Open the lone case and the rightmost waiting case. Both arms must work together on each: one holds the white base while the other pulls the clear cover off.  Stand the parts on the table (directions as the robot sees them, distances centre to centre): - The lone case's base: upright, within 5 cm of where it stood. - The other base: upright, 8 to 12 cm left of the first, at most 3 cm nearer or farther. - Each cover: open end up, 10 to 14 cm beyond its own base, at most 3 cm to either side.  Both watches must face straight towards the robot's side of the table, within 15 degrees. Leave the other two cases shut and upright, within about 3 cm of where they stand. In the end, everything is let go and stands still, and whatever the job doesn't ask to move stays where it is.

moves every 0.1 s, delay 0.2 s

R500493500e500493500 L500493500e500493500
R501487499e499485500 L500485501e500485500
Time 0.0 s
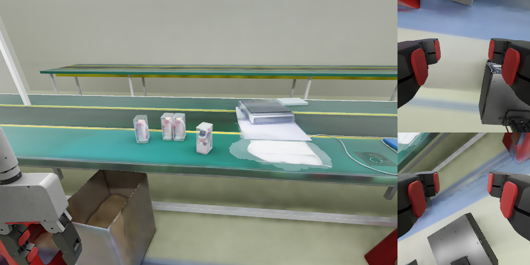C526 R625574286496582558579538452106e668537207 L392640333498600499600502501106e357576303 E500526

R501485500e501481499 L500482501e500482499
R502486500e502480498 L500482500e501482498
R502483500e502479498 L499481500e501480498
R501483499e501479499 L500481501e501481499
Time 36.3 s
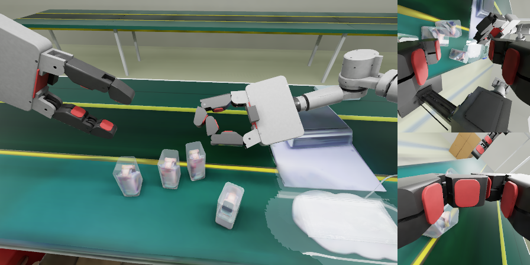C542 R493589355404525490477441577001e626535307 L444568349582557501557418502106e356556303 E500542

hold
hold
hold
hold
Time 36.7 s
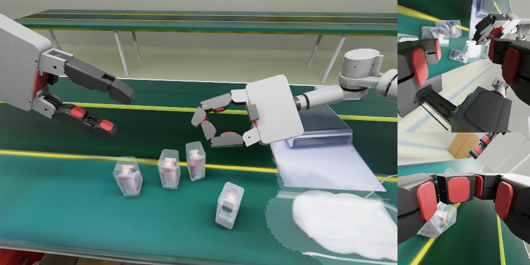C542 R493588356404525491477441577000e626535307 L444568349582557501557418502106e356556303 E500542

hold
hold
hold
hold
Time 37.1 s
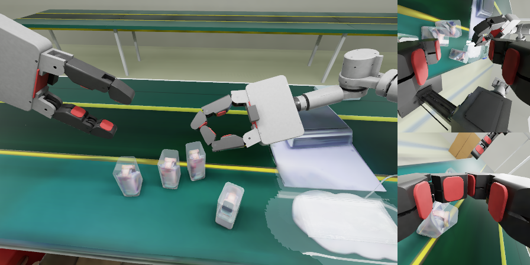C542 R493589355404525490476441577001e626535307 L444568349582557501557418502106e356556303 E500542

hold
hold
hold
hold
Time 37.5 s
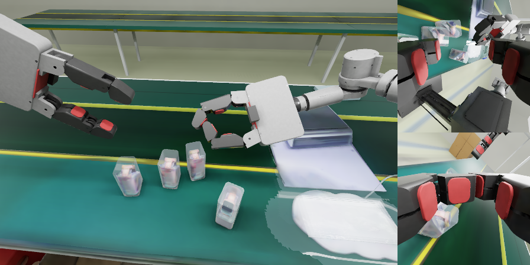C542 R493589355404525490477441577000e626535307 L444568349582557501557418502106e356556303 E500542

hold
hold
hold
hold
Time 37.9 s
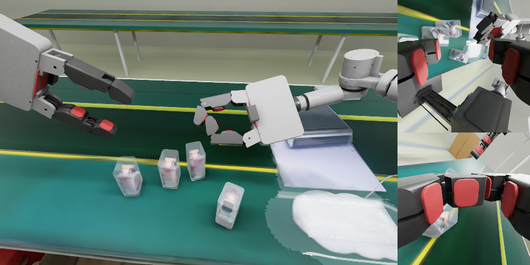C542 R493589355404525490477441577000e626535307 L444568349582557501557418502106e356556303 E500542

hold
hold
hold
hold
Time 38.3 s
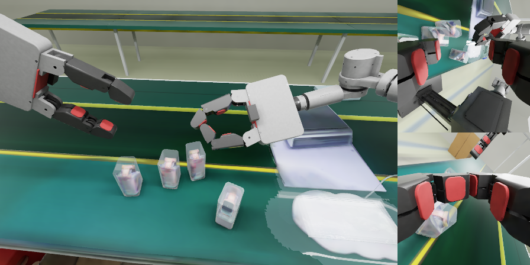C542 R493589355404525490477441577001e626535307 L444568349582557501557418502106e356556303 E500542

hold
hold
hold
hold
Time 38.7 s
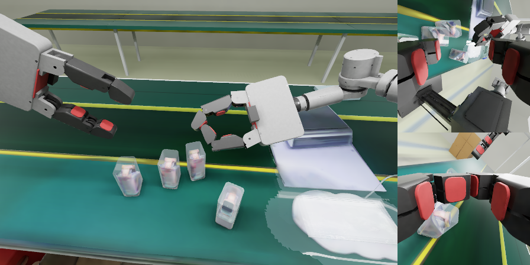C542 R493589355404525490476441577001e626535307 L444568349582557501557418502106e356556303 E500542

hold
hold
hold
hold
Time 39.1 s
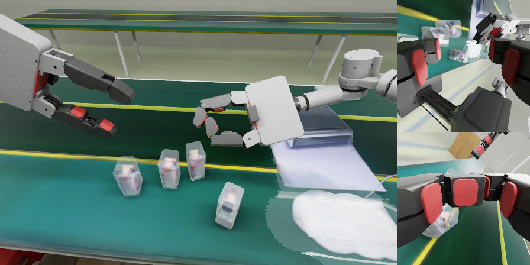C542 R493589355404525490477441577000e626535308 L444568349582557501557418502106e356556303 E500542

hold
hold
hold
hold
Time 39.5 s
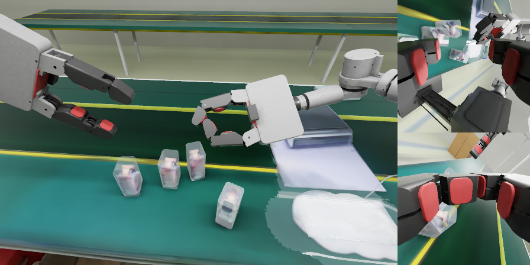C542 R493589355404525490477441577001e626535307 L444568349582557501557418502106e356556303 E500542

hold
hold
hold
hold
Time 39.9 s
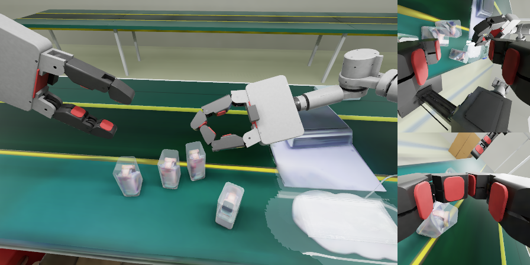C542 R493589355404525490477441577001e626535307 L444568349582557501557418502106e356556303 E500542

hold
hold
hold
hold
